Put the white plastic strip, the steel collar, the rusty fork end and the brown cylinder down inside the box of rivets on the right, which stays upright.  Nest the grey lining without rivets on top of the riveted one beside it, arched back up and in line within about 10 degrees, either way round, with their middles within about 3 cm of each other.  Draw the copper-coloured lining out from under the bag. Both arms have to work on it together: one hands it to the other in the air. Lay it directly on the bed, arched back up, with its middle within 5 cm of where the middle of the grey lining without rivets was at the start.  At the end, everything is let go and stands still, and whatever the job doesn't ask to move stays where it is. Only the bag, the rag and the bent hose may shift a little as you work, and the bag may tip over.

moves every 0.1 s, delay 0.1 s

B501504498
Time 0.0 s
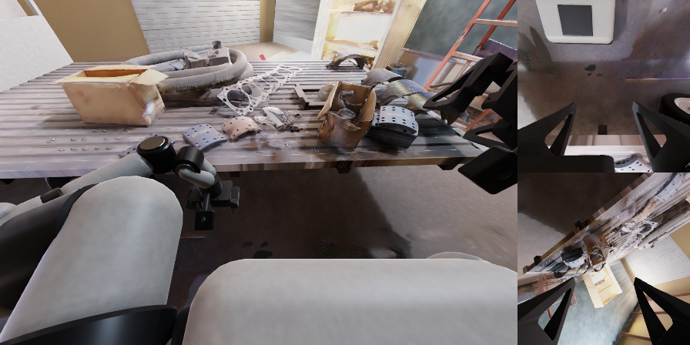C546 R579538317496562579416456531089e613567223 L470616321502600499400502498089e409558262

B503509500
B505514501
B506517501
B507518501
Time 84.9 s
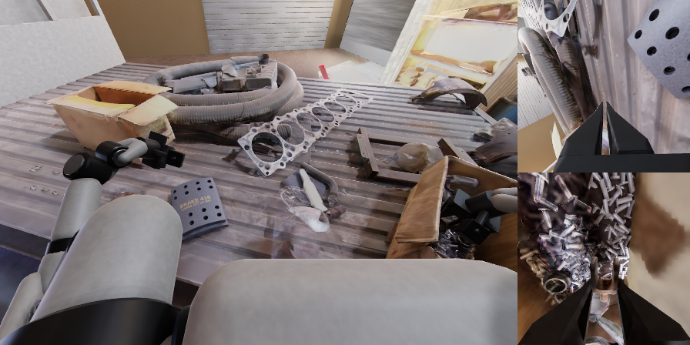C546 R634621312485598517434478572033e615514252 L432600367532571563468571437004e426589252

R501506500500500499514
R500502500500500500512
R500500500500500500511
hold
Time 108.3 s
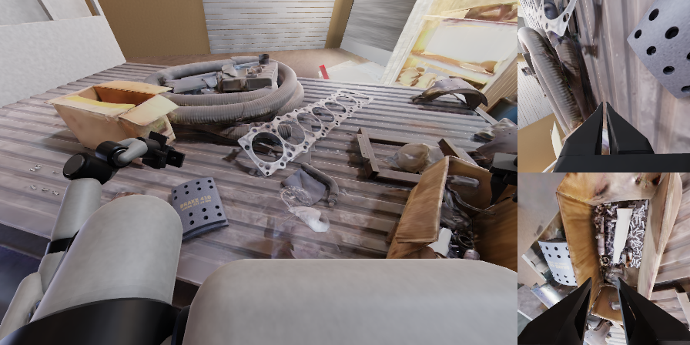C546 R629577297519596479436529571038e610502228 L432600367532571563468571437005e426589252

R500499498
R500499498
hold
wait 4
R500499500500500500531 L500500500500500500540
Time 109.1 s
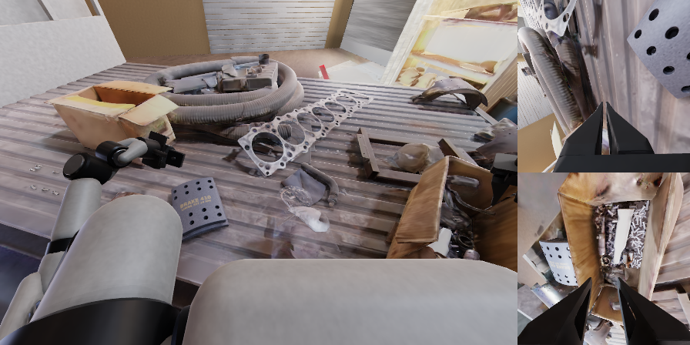C546 R629577297520596478436529571038e610502228 L432600367532571563468571437005e426589252

R500499500500500500531 L500500500500500500540
R500500500500500500519 L500500500500501500540
L500500500500501500532
L500499500500500500520
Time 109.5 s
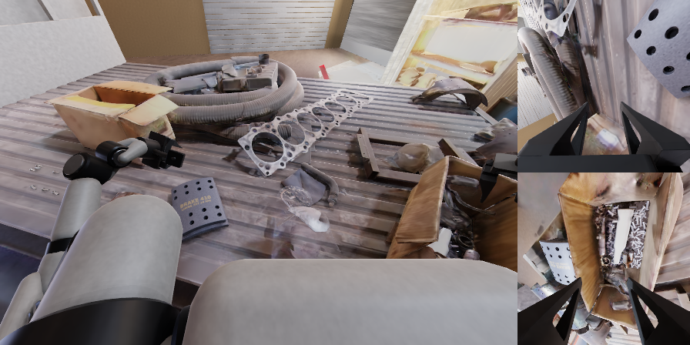C546 R629577297520596478436529571069e610502228 L431600367532571563468571437062e426589252

L500499500500500500508
hold
hold
hold
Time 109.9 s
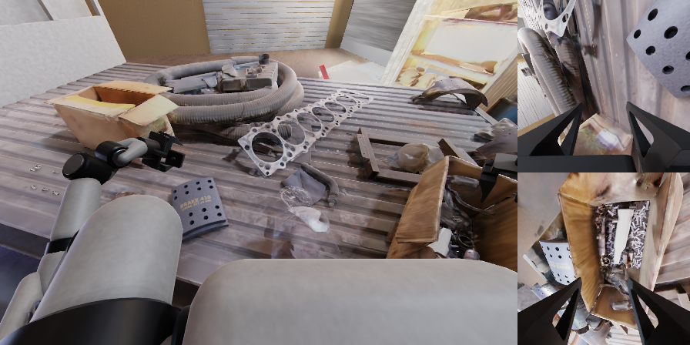C546 R629577297520596478436529571069e610502228 L432600367532571563468571437069e426588252

hold
hold
hold
hold
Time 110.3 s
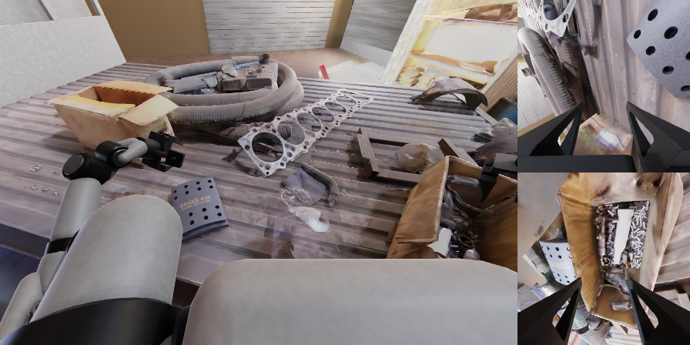C546 R629577297520596478436529571069e610502228 L432600367532571563468571437069e426588252

hold
hold
hold
hold
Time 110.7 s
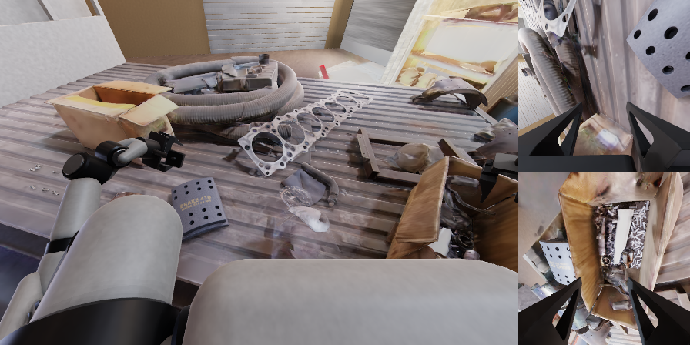C546 R629577297520596478436529571069e610502228 L432600367532571563468571437069e426588252

hold
hold
hold
hold
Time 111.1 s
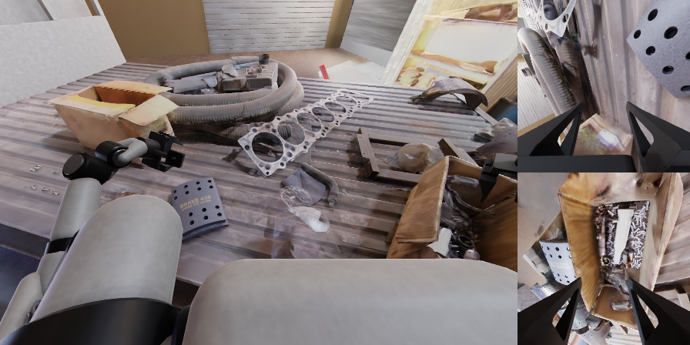C546 R629577297520596478436529571069e610502228 L432600367532571563468571437069e426588252

done
